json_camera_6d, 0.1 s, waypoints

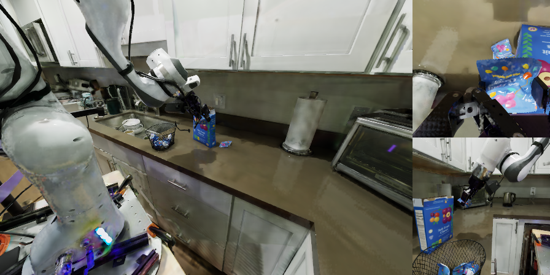R -8 -91 703, 52 60 61, -68 -14 72, 55. Camera 448, 1 -89 -45
{"arm": {"position": [-0.008, -0.091, 0.703], "rotation": [-0.519, 0.788, -0.330, -0.678, -0.144, 0.721], "gripper": 0.055}}

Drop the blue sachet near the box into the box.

{"arm": {"position": [-0.026, -0.153, 0.686], "rotation": [-0.424, 0.896, -0.136, -0.600, -0.165, 0.783], "gripper": 0.039}}
